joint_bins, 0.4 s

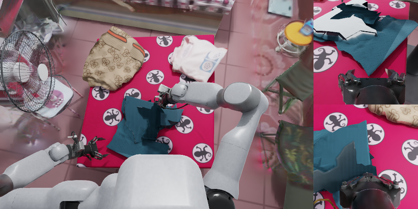R joints -141 -68 67 88 90 -18 -13, 492 -30 83, 10 37 -92, 94 -33 -3, 0. L joints 51 -2 37 -108 -35 -9 22, 245 265 45, 22 -61 -77, -94 -35 1, 88. Camera 79 -30 1277, 33 1 -94, 1 -100 0

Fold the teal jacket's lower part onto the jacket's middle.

123 127 127 124 127 131 129 0 128 117 128 133 134 133 125 255
